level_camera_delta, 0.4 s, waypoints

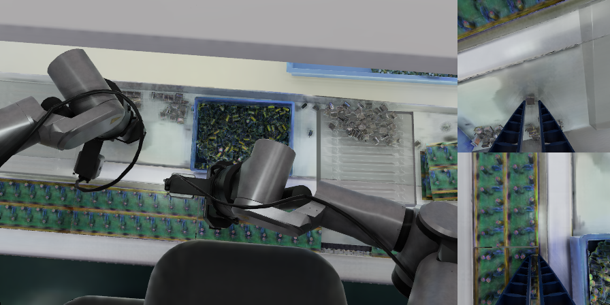R -38 1122 134, -34 94 3, 8 -1 100, 9. L -211 1105 266, 0 100 1, -93 0 36, 18. Camera 1127, 0 98 20, 100 0 0

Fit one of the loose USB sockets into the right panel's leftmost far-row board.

R500500500500500500491 L502508500500503500499
